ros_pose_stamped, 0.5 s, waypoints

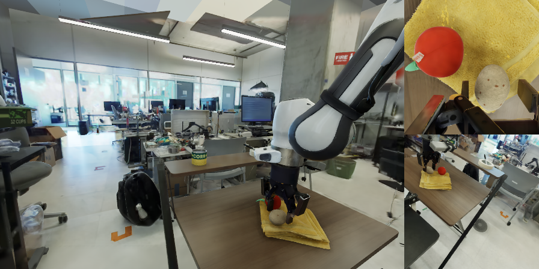R 584 108 51, 0 0 -100, -100 -9 0, 63. Camera 266 513 372, 90 -39 -17, -39 -92 3
pose: {position: {x: 0.5841, y: 0.1075, z: 0.0509}, orientation: {x: 0.738, y: -0.675, z: 0.000, w: 0.001}}
gripper: {position: 0.0628}

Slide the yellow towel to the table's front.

pose: {position: {x: 0.6069, y: 0.1180, z: 0.1076}, orientation: {x: 0.634, y: -0.773, z: -0.003, w: 0.003}}
gripper: {position: 0.0626}
